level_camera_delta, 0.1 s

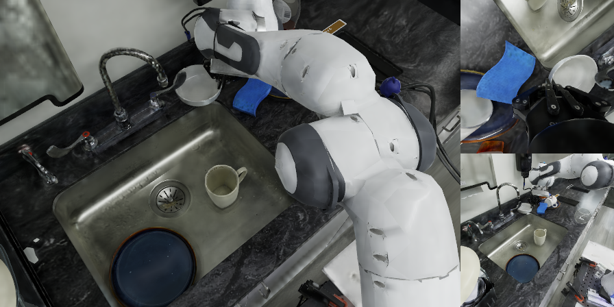R -25 811 708, -23 97 0, -97 -23 0, 6. Camera 855, 0 86 51, 100 0 0

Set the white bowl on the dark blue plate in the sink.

R501496445499500497494
